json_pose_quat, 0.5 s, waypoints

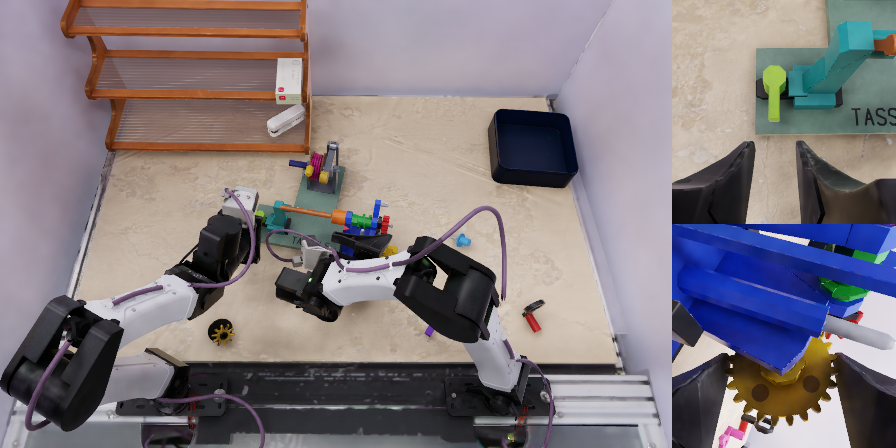R 271 -90 78, 84 -43 -35, 35 -8 93, 76. L 312 180 73, 84 -18 -51, -21 -98 1, 31. Camera -154 12 966, 48 -1 -88, 0 -100 1
{"right": {"position": [0.271, -0.090, 0.078], "rotation": [0.501, 0.679, 0.460, 0.276], "gripper": 0.076}, "left": {"position": [0.312, 0.180, 0.073], "rotation": [0.056, 0.863, -0.090, 0.494], "gripper": 0.031}}

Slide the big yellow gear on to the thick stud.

{"right": {"position": [0.271, -0.088, 0.078], "rotation": [0.501, 0.679, 0.461, 0.275], "gripper": 0.035}, "left": {"rotation": [0.055, 0.863, -0.090, 0.494], "gripper": 0.032}}
